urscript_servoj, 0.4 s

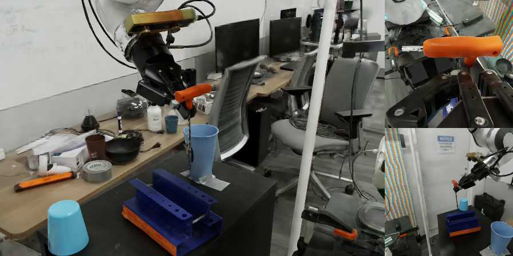R joints 0 29 -2 -94 14 70 17, 431 52 266, -79 24 -57, 33 94 -6, 11. Camera 81 565 475, 51 -78 -36, -83 -55 0
servoj([-0.0017, 0.5023, -0.0369, -1.6445, 0.2387, 1.2151, 0.2986])
rq_move(223)

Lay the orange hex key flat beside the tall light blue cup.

servoj([0.0629, 0.3699, -0.1265, -1.5850, 0.0641, 1.2788, 0.6667])
rq_move(255)
